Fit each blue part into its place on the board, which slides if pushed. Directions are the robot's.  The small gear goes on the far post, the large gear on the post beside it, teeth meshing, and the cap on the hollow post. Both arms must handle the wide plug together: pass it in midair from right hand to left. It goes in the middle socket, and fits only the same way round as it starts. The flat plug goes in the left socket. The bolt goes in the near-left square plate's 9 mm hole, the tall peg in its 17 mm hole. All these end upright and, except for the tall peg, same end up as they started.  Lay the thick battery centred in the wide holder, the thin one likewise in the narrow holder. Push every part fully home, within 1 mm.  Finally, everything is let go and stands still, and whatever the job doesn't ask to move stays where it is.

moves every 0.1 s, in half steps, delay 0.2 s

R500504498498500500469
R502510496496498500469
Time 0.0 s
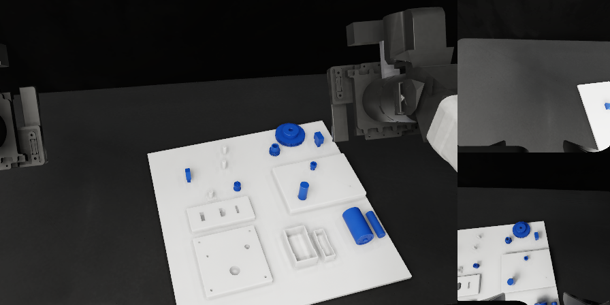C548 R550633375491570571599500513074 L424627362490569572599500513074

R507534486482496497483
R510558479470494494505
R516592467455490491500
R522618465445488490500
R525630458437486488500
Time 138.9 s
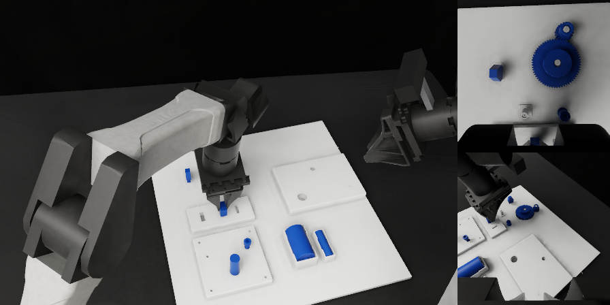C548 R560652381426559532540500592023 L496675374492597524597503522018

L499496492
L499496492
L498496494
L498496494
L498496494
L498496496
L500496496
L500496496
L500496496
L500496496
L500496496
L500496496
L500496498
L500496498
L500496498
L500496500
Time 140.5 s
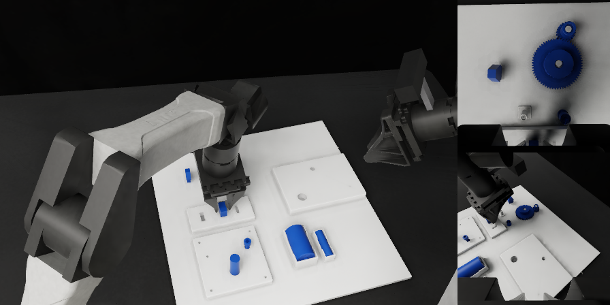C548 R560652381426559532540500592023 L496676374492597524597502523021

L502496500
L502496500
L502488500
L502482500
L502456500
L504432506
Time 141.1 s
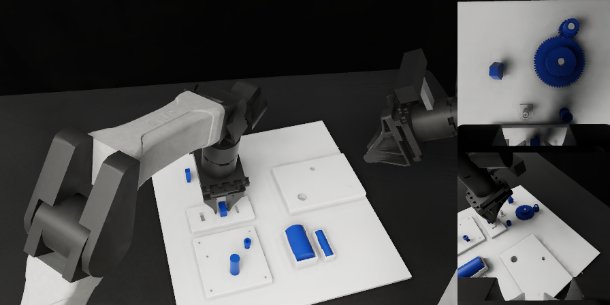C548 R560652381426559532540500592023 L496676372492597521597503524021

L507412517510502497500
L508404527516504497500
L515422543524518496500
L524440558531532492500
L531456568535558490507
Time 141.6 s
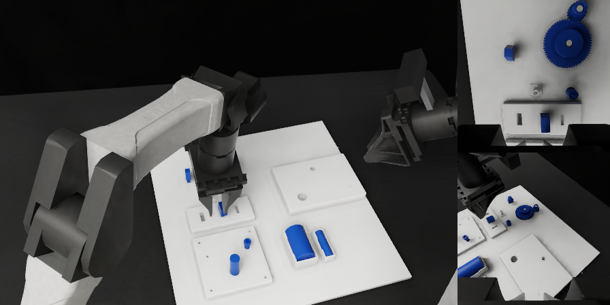C548 R560652381426559532540500592023 L495667368491599514598506521022

L535460575537580491507
L537464573537596493500
L533470567534602494500
L526482554528590498500
L517492543524574500500
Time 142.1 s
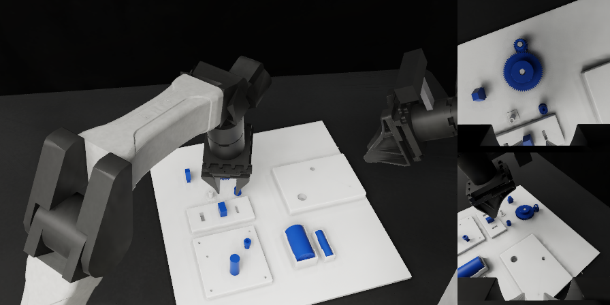C548 R560652381426559532540500592023 L501666379508595530597499477029

L510504535518548499500
L504510528514526499500
L500504524512512499500
L500498524510506499500
L502488526512502499500
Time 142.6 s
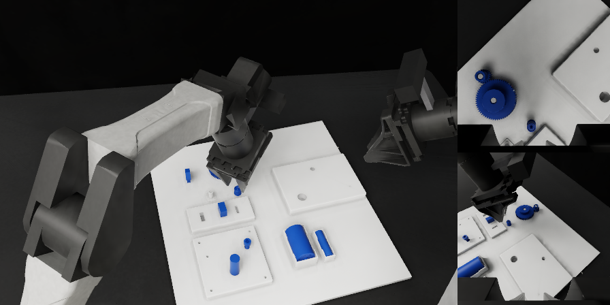C548 R560652381426559532540500592023 L504670381519593530585500447029

L502484528512500499500
L502484530512498499500
L502484528512498497500
L502484530512498497500
L502484528512498497500
L498486522510498499500
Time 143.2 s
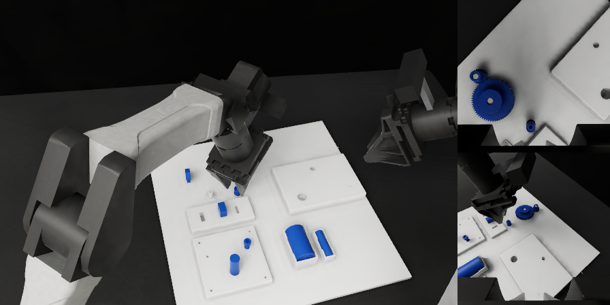C548 R560652381426559532540500592023 L504671382520593531584500446029

L499486518508498501500
L499488512
L501488510
L501488510
L501488510
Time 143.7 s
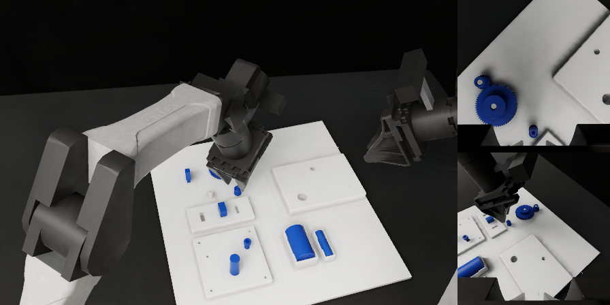C548 R560652381426559532540500592023 L504670383520592532584500446029

L502492506
L502496502
hold
hold
hold
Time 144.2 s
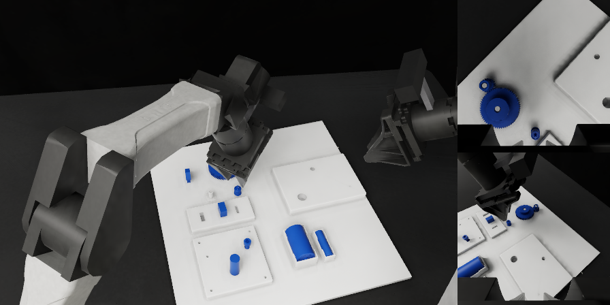C548 R560652381426559532540500592023 L504668385520592535584502446029

L500504496
L500504498
L500504498
L502506498
L504512498
L506518500
L506528500
L508538501
L504548496
L499562488494502504500
L495566484492502505500
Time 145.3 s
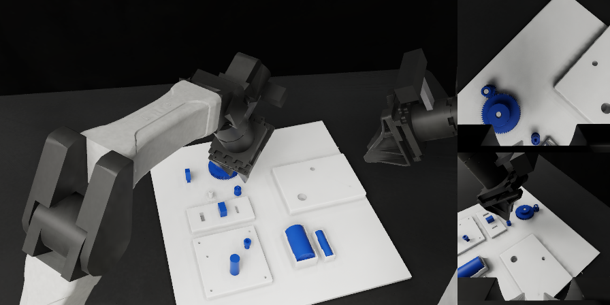C548 R560652381426559532540500592023 L505668387522590538584502447029

L493560479489500507500
L495548482490500505500
L497542484492500505500
L497542484492500505500
L495542484492502505500
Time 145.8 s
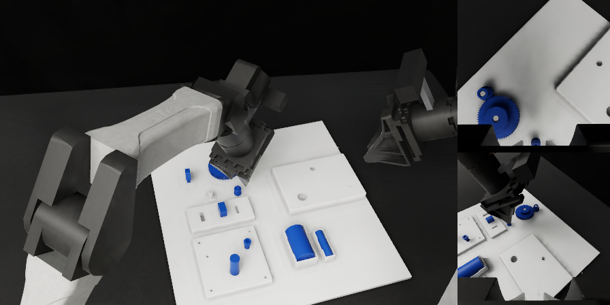C548 R560652381426559532540500592023 L505671387522590538585502447029

L495540486492500505500
L495536486492500503500
L497524490
L500508496
hold
hold
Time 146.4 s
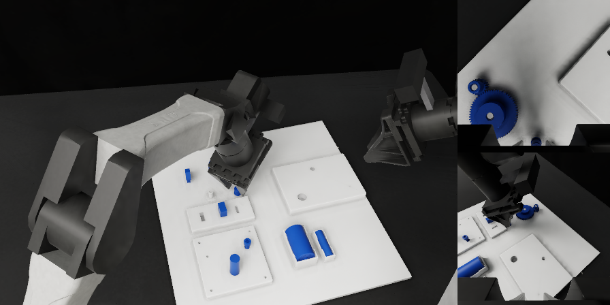C548 R560652381426559532540500592023 L504676385520592535584502447029

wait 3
L502498500500500500472
L502498500500500500472
L500498500502500500486
L500498502502500500490
L500498500500500500490
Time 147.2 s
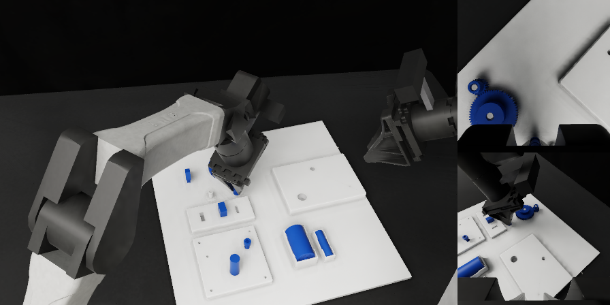C548 R560652381426559532540500592023 L504676385520592535584502447011

L500498498500500500490
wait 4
L500490498
L500482498
L500458498
L500434500
L499424510504498498490
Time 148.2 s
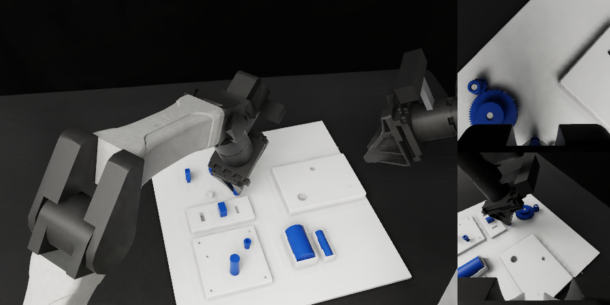C548 R560652381426559532540500592023 L503676384518593532584502447011

L497422516504498496490
L483440519502494498490
L469458516498492500490
L455474515496490502490
L447482518494488504490
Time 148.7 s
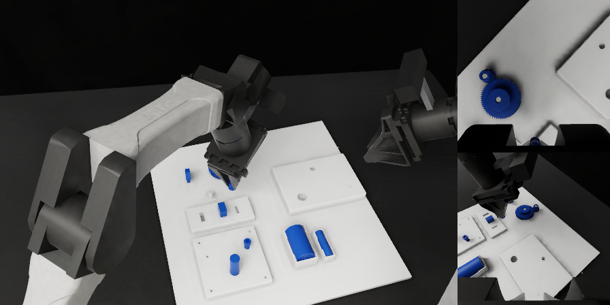C548 R560652381426559532540500592023 L501668382515595529585503447011

L457484519496490502490
L473486520498492500490
L487496517
L493504516
L497510516
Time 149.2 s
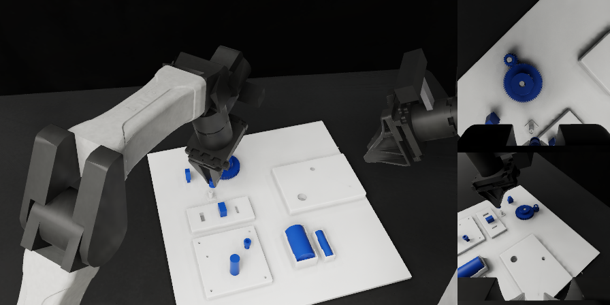C548 R560652381426559532540500592023 L493667382510597524588503452011

L497514516
L493520512
L492526505
L490522503
L492516505
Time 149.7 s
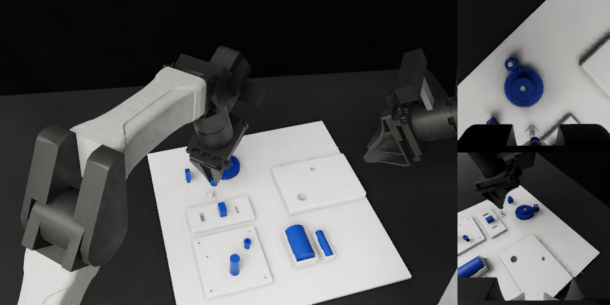C548 R560652381426559532540500592023 L493668384511596525588503452011

L492514505
L490512505
L490512503
L492510505
L492510503
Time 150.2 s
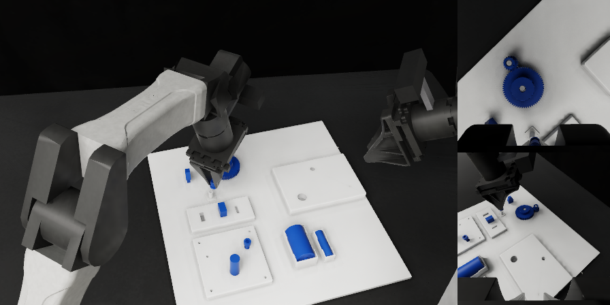C548 R560652381426559532540500592023 L493669384511596525588503452011

L496508502
hold
hold
hold
L504506498
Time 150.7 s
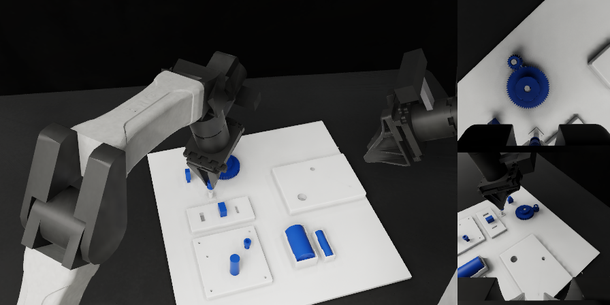C548 R560652381426559532540500592023 L492670384510596525588502453011

L506514498
L504516496498500502490
L502514496
L502508496
L502508494
L503508492496500502490
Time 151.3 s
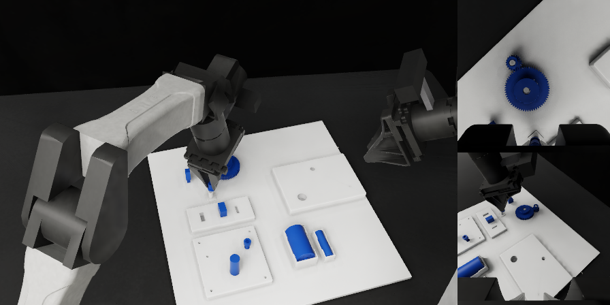C548 R560652381426559532540500592023 L492672384511596525588502453011

L501508490
L501508490494500504490
L499508488494500504490
L499508486494500504490
L497510486494500504490
L497510484492500505490
L495510482492500505490
L497512484492500505490
L499512488494502504490
L499506492
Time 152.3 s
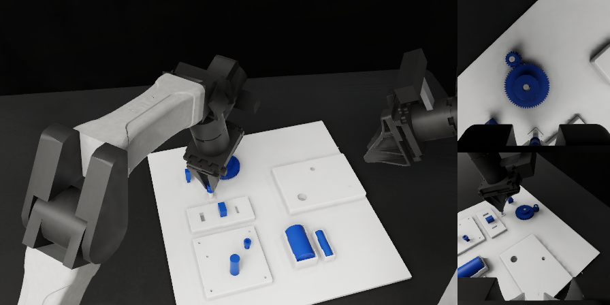C548 R560652381426559532540500592023 L492673383510597522588502453011

L499504490
L499504490
L499504492
L498504494
L498504494
L498504496
L498504496
L496504496
L496504496
L496504498
L498504498
L498504496
L498504496
L498504498
L498504498
L498502498
hold
L500502498504498498490
L500502500510498495490
L500500502517498493490
L500500500519498491490
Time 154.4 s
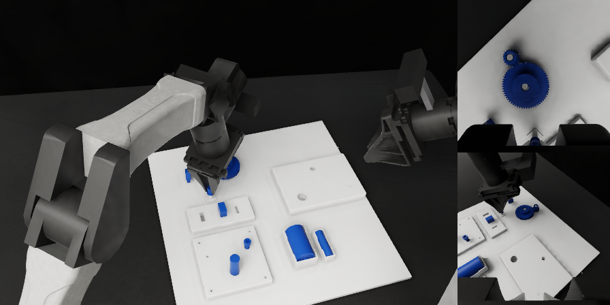C548 R560652381426559532540500592023 L492673383510597523588502453011

L500498502521496491490
L500498504521496491490
L500500504515496493490
L500502504510496497490
L500502504506496498490
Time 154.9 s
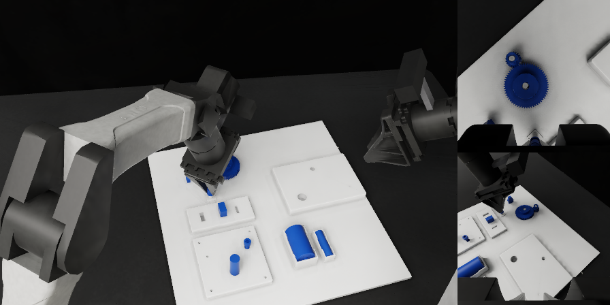C548 R560652381426559532540500592023 L492674383516593533588502453011

L500502504506496498490
L500502504506496498490
L500502504506496498490
L500502504
L500502504
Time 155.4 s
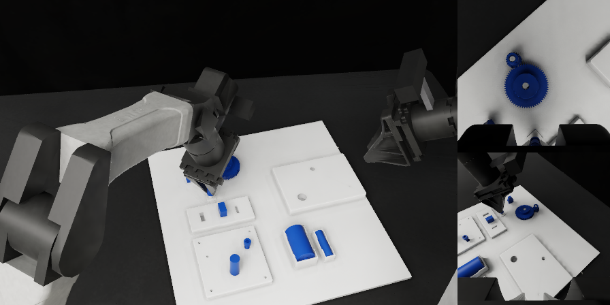C548 R560652381426559532540500592023 L492674383516593534588502453011

L500502504
L500502504
L500502504
L500502504
L500502504
L500502504
L500502504
L500502504504496500514
L500502504504496500512
L500502504504496500512
L505488512508496497500
L511478517510498495500
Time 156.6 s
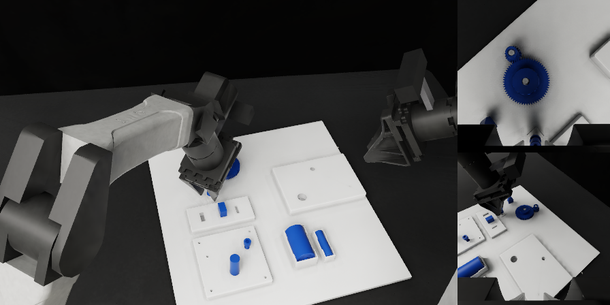C548 R560652381426559532540500592023 L491676381515593532589502454023

L509476515508500495500
L507476511506500496500
L507478509506500496500
L507478509506500496500
L507478509506500496500
L505478508506500496500
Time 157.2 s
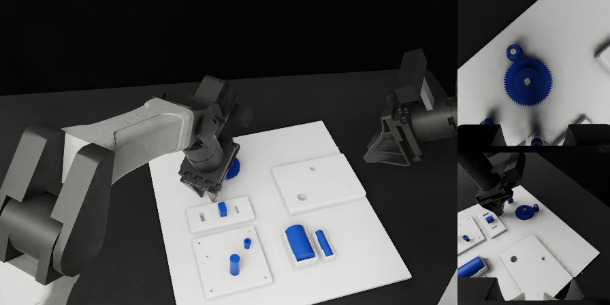C548 R560652381426559532540500592023 L491677382514593534589503455022

L503480508506500496500
L504480506
L502482504
L502490502
hold
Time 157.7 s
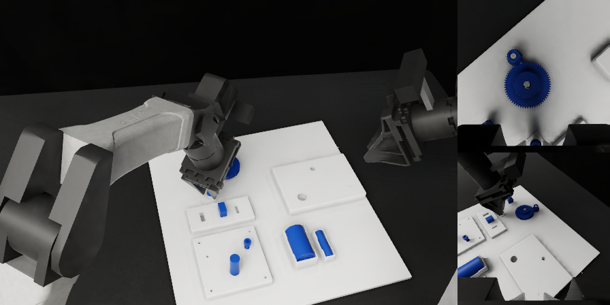C548 R560652381426559532540500592023 L491675383516592536589503455022

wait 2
L500494500
L500486500
L498462500
L498434500
L502420506
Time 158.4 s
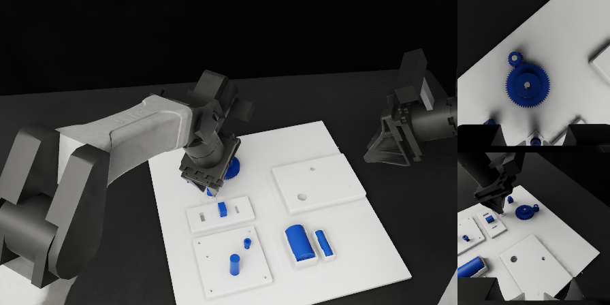C548 R560652381426559532540500592023 L491674382515592535589503455022

L503414508506500496500
L495440514504488498500
L485470517502476498500
L470496526498454500500
L458512531494436500500
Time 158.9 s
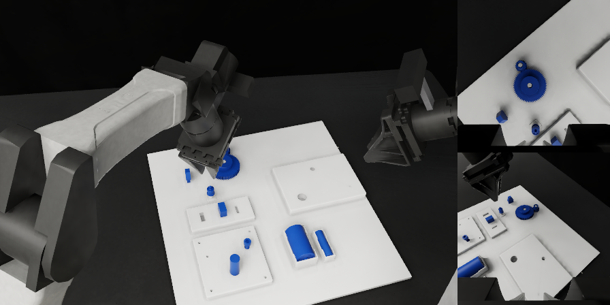C548 R560652381426559532540500592023 L491660383515592537590502457022

L447518546496422498500
L438538552492416499500
L445564538488426501500
L458574529488440503500
L473576516490462503500
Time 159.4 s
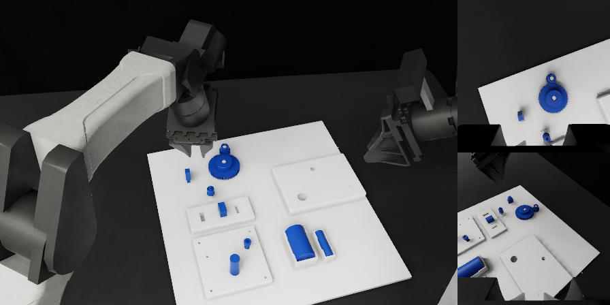C548 R560652381426559532540500592023 L485655389503590543600500494022

L481572511492476503500
L483564507492486503500
L480570495488492505500
L479570490483494507500
L479566488483496507500
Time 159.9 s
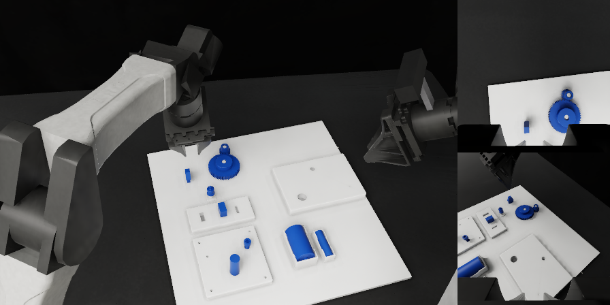C548 R560652381426559532540500592023 L483660393496590544599497514022

L479560490485496507500
L479560490483496507500
L479560488483496507500
L479560490485496507500
L483554489485496507500
L489538491490498505500
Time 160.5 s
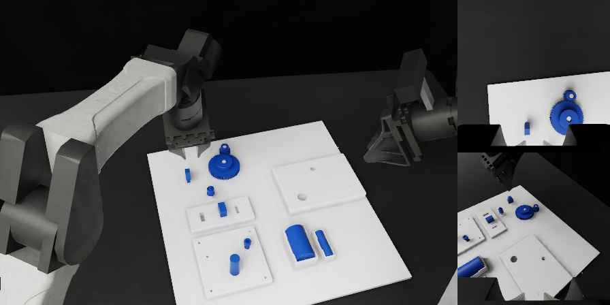C548 R560652381426559532540500592023 L482663393495591542599499515022

L496516494
hold
L500496500
L500496500
L500496500
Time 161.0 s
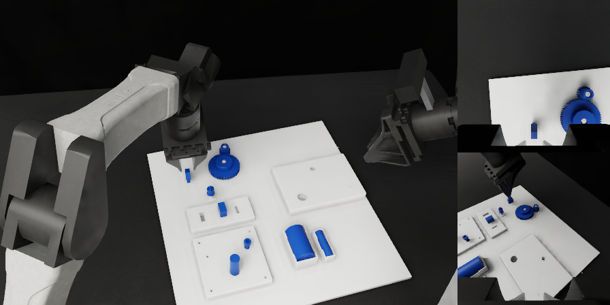C548 R560652381426559532540500592023 L480668392492592537599502516022

L500496500
hold
L500496500
L500496500
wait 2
L500498502
L500498504
L499504508502498500500
L497508512
L497518514
L497528514502496498500
L499536508
L498542502
L500534504
L500530502
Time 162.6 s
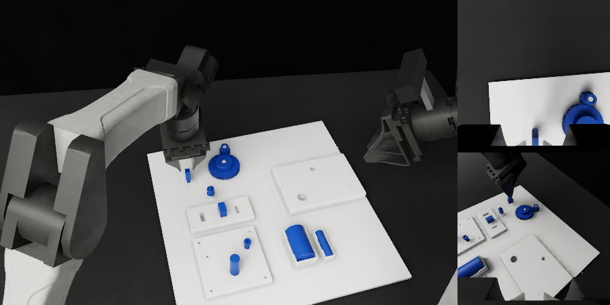C548 R560652381426559532540500592023 L480671393492592539598501517022

L500524504
L500520504
L502518504
L502518504
L502518504
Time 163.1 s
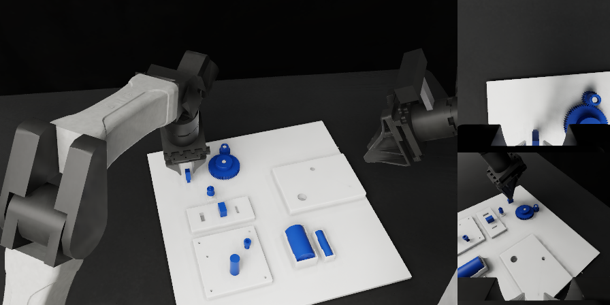C548 R560652381426559532540500592023 L480672393492592539598501517022

L500516504
L500508502
hold
hold
hold
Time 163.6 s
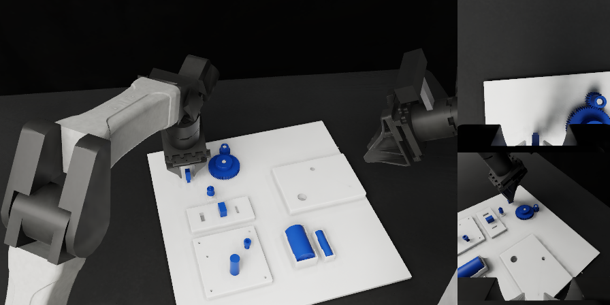C548 R560652381426559532540500592023 L480675393492592538598502518022

L500498502500500500478
L500498502500500500478
L502498502500500500492
L502498502500500500493
L502498502500500500493
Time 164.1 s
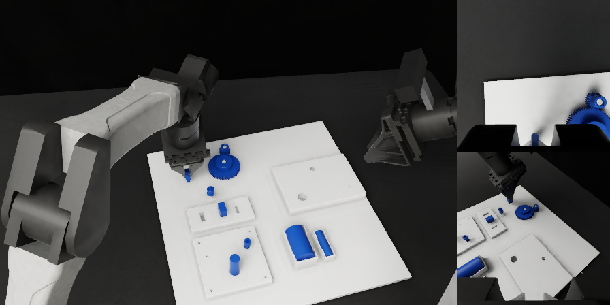C548 R560652381426559532540500592023 L480675393492592538598502518007

L502498502500500500493
hold
hold
hold
hold
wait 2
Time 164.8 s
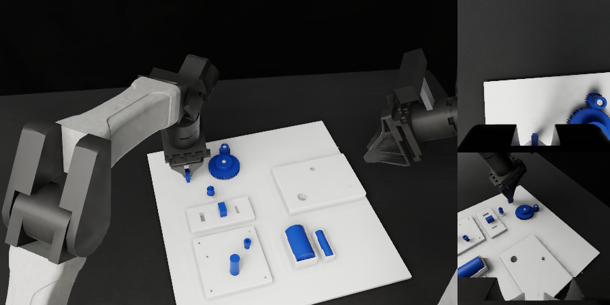C548 R560652381426559532540500592023 L480675394492592537598502518007

hold
L500490500
L500482500
L502456498
L502432498
L511424483502500500493
L518422467502498500493
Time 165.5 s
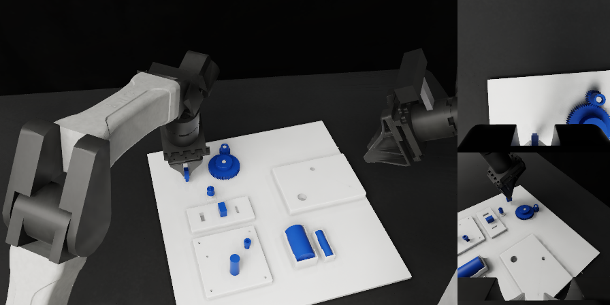C548 R560652381426559532540500592023 L479672392491593535598503518007

L529442434498496500493
L542446411498494500493
L547450395498494500493
L542458391496492500493
L528470416498492500493
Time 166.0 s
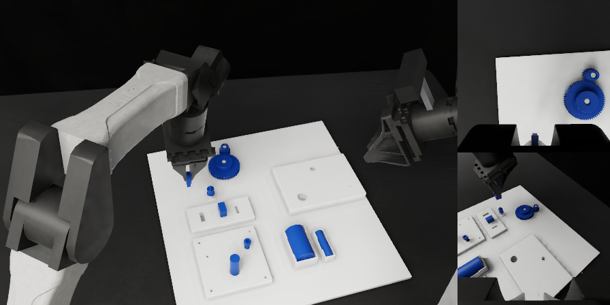C548 R560652381426559532540500592023 L483665380486595528598509520007

L516478437500492500493
L507490464502494498493
L500498476504496498493
L497508486506498498493
L499514488506500496493
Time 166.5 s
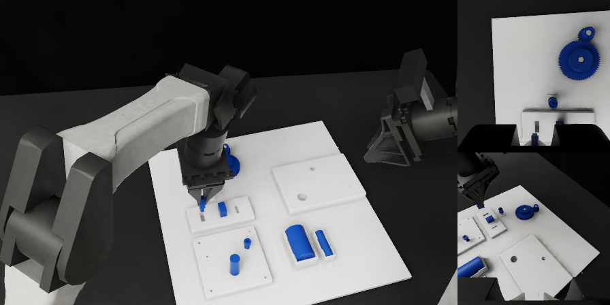C548 R560652381426559532540500592023 L487666370483596523597511524007

L499512486
L501508486
L501496488
L501492488
L501492486
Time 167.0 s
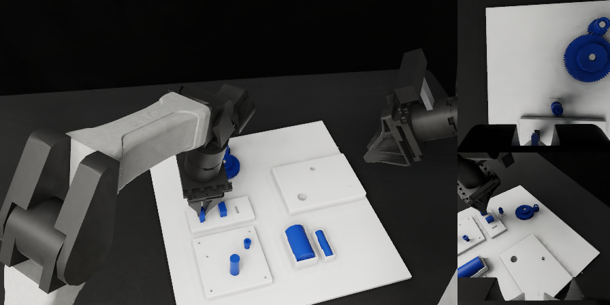C548 R560652381426559532540500592023 L487673370484596524596510525007

L501492486
L501492486
L499492486
L501492486
L501492486
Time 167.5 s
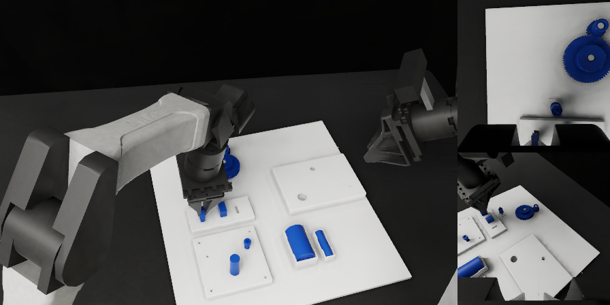C548 R560652381426559532540500592023 L487673370484595526596509525007

L501492490
L502492494
L502492498
L502492500
L502492500
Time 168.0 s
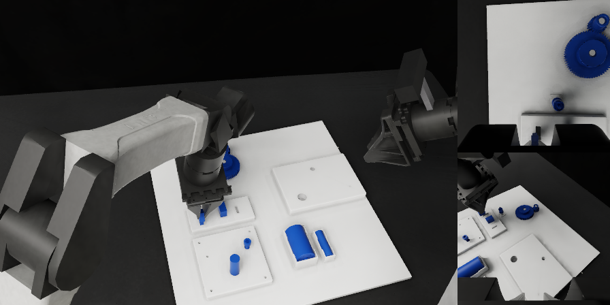C548 R560652381426559532540500592023 L487673368484595526597510524007

L502492500
L502494500
hold
hold
hold
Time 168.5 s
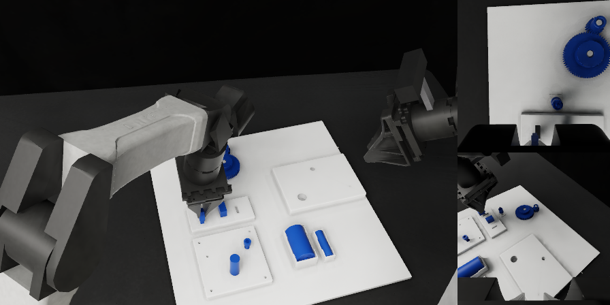C548 R560652381426559532540500592023 L487672368485595526597509524007

L500502500496500498493
L500506500494500496493
L502508502494500496493
L504512504
L502514506
L502516506
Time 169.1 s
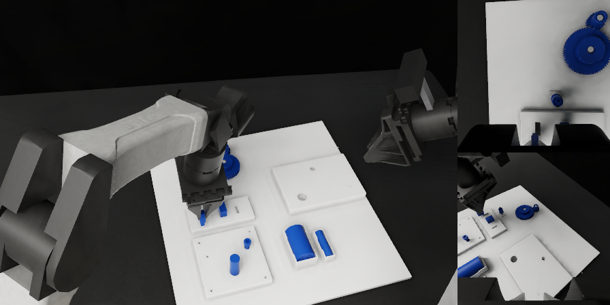C548 R560652381426559532540500592023 L488672367486596524597508524007

L500516506
L500516506
L500516506
L500516506
L500516506
L498516506
L496516504
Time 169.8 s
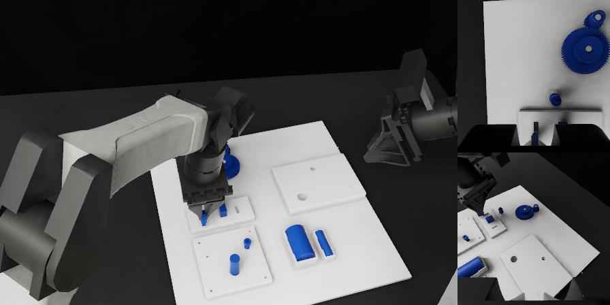C548 R560652381426559532540500592023 L488672367487596525597507524007

L496516504
L496514502
L498510502
L498508502
L498508502
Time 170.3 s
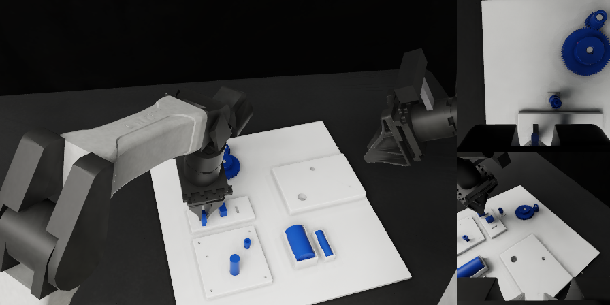C548 R560652381426559532540500592023 L488673367487596524597507523007

L498508502
L498508502
L498508502
L498508500
L498508500
L498508500
L498508500
L498508500
L502510500
L504510502
L506510502500498500493
L508510503502498498493
